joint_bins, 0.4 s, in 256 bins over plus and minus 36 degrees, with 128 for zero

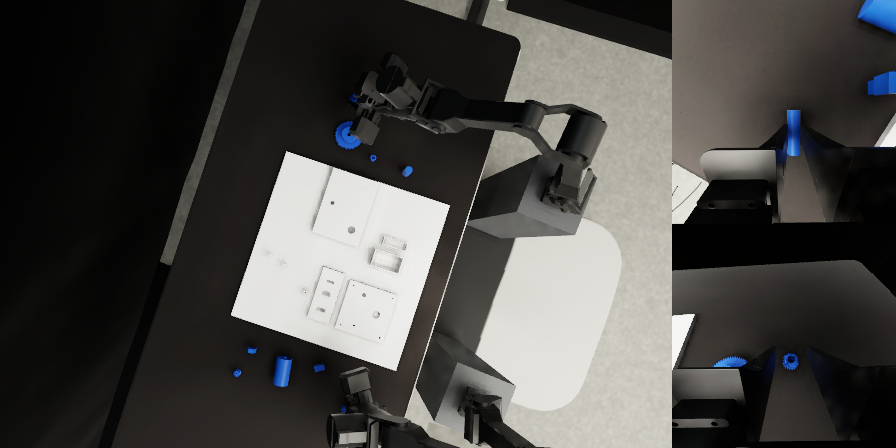R joints -3 113 62 9 1 0, 500 -277 44, 74 -5 -67, -5 -100 1, 36. L joints 19 82 38 -29 -5 -15, 250 354 22, 25 18 -95, 57 -82 -1, 11. Camera 414 40 1196, 2 -4 -100, -93 -38 0

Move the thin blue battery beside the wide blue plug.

128 128 128 128 128 128 104 127 131 148 111 129 132 0
